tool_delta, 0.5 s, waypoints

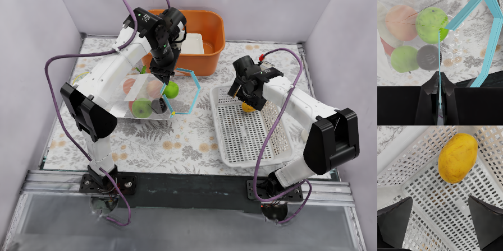R 234 733 493, 23 83 50, 86 6 -50, 81. L -61 606 483, 14 95 29, 94 -3 -33, 1. Camera 853, 2 89 46, 100 -2 0

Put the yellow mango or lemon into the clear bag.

R502523508487499503501 L500500500500500500499
